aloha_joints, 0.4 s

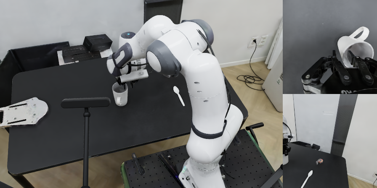R joints 31 24 -13 -124 14 148 7, 541 172 128, 0 4 -100, 1 100 4, 36. Camera -356 381 1183, 60 -19 -77, -30 -95 0
[0.540, 0.418, -0.234, -2.162, 0.247, 2.576, 0.124, 0.41]

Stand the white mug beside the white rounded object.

[0.513, 0.460, -0.203, -2.142, 0.293, 2.601, 0.087, 0.00]
